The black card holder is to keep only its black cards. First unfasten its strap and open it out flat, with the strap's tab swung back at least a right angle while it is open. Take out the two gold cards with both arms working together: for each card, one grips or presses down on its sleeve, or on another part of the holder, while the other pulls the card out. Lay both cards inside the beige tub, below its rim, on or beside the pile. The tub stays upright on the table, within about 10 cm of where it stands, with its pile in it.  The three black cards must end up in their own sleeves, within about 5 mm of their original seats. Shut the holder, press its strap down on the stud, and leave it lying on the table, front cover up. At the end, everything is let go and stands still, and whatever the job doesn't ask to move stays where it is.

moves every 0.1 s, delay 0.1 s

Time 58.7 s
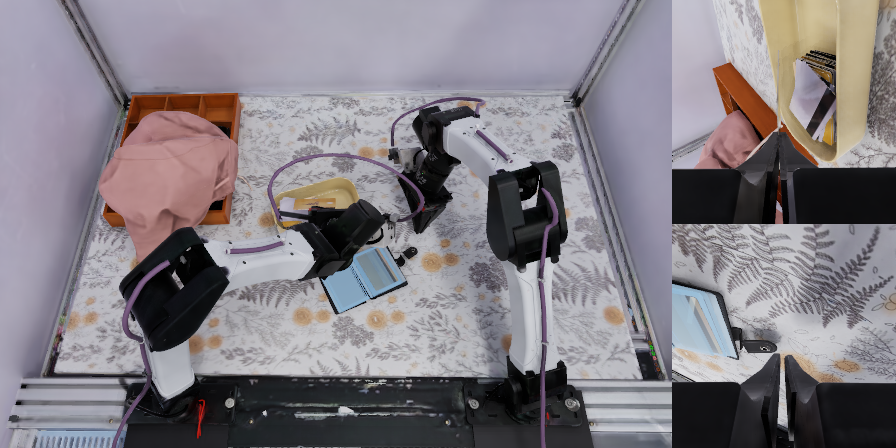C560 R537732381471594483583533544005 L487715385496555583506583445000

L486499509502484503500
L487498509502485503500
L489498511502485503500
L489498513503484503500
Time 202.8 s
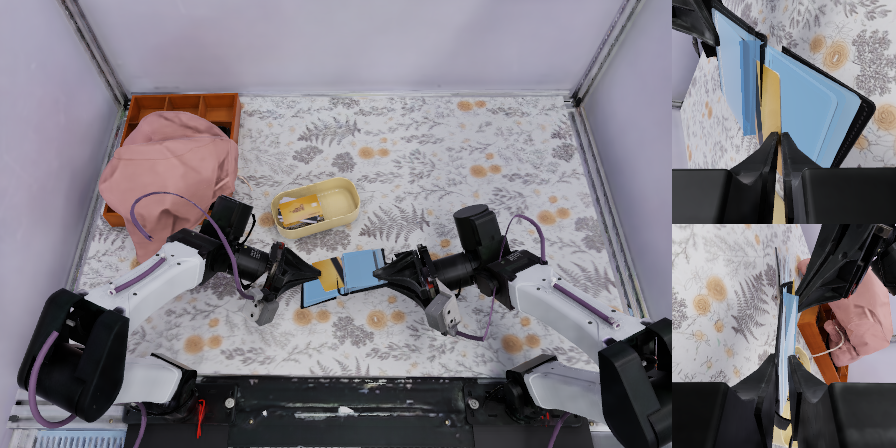C560 R513701337405523480471411536009 L490707342592531478462576447004

R497498492501496503491 L506485497502504493498
R497497492501495503491 L506485497502504493498
R497497492501495503491 L506485497502504493498
R496496491501495505491 L505484495503504491498
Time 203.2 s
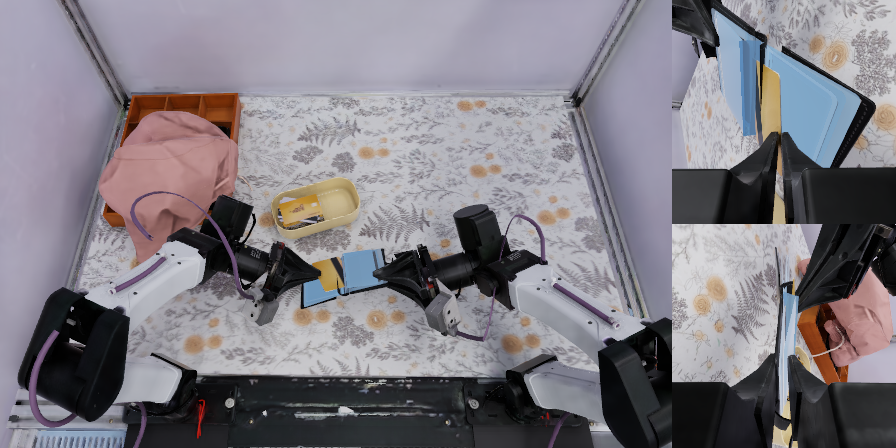C560 R513701337405523480471411536009 L490707342592531478462576447004

R496495490501495506491 L503482493503504489498
R495494489501494507491 L501480491504503487498
R495493488502493508491 L500479489505503485498
R494492488502493509491 L498477487506503484498
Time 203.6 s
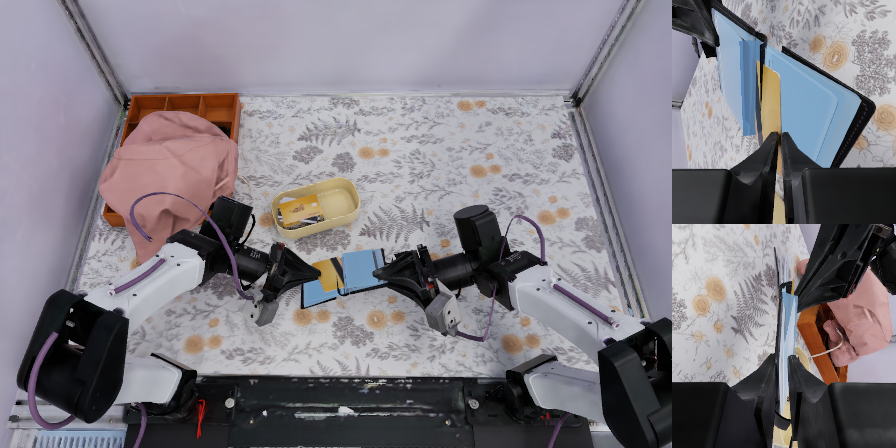C560 R513701336405522480472411536009 L489707342593531479463577448004

R494492487502493510491 L498477487505504483498
R495492487501493510491 L497477486504504483498
R495491487501493510491 L497477485504505482499
R495489487501492509491 L497476484504505482499
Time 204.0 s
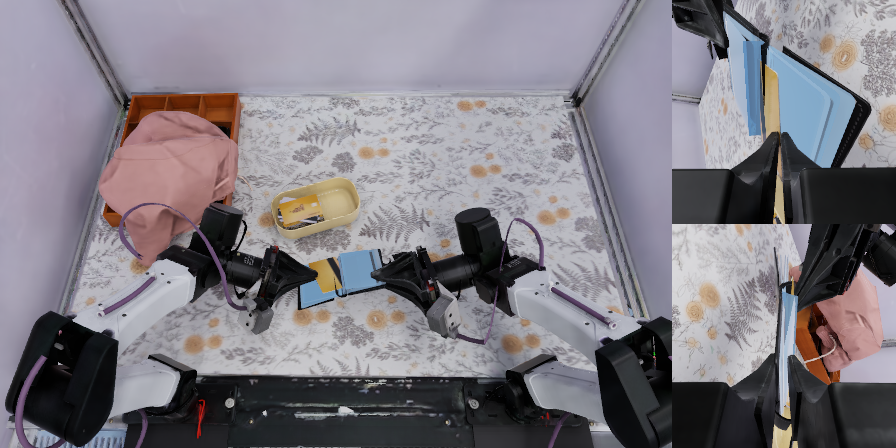C560 R512700336404517479476409534009 L488705341595525484470582451003

R495489486502492509491 L497477484504506483499
R495490486502492509491 L496479483503506484499
R495491486502492509491 L496480483503507485499
R495491486502492509491 L496481482504507485500
